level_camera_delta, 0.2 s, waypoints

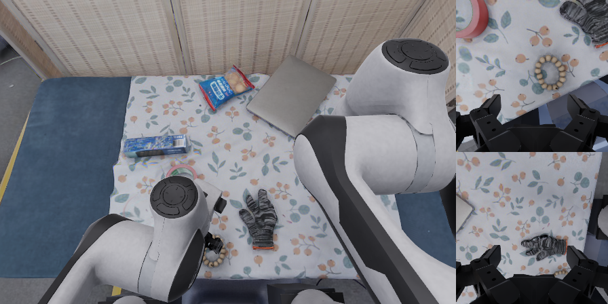R 202 568 212, -1 100 -3, 7 -3 -100, 85. L -90 719 82, -2 100 -6, 87 -1 -48, 85. Camera 868, -1 92 40, 100 1 0

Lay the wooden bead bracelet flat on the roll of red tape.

L525535485498482501500
